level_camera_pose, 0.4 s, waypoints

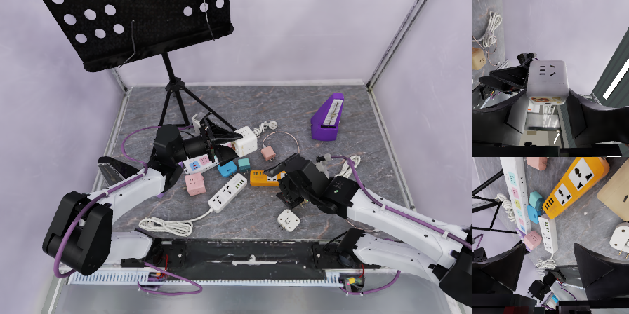R 101 717 311, -28 75 60, 47 65 -60, 86. L -12 577 368, 95 1 32, -7 -97 22, 57. Camera 850, -3 87 49, 100 3 0
R525679328472575560547565440086 L497644342595501532493403522057

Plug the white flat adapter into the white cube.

R540696311511598519567507426087 L496647342595504532495403525044
